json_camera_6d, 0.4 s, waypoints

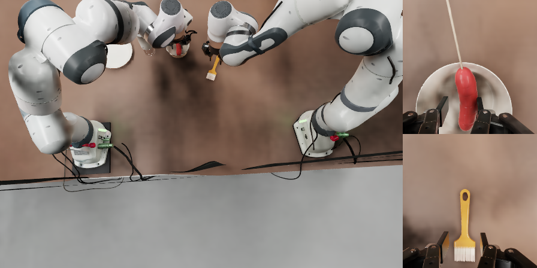R 70 -352 1126, 1 18 98, 94 34 -7, 46. L -121 -437 1177, -4 3 100, 100 -7 4, 42. Camera 1116, 0 -17 -98
{"right": {"position": [0.070, -0.352, 1.126], "rotation": [0.346, -0.924, 0.163, 0.938, 0.340, -0.068], "gripper": 0.046}, "left": {"position": [-0.121, -0.437, 1.177], "rotation": [-0.076, -0.997, 0.028, 0.996, -0.075, 0.040], "gripper": 0.042}}

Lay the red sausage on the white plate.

{"right": {"position": [0.069, -0.346, 1.155], "rotation": [0.347, -0.923, 0.166, 0.938, 0.341, -0.065], "gripper": 0.030}, "left": {"position": [-0.114, -0.442, 1.184], "rotation": [-0.062, -0.998, 0.029, 0.998, -0.062, 0.013], "gripper": 0.042}}
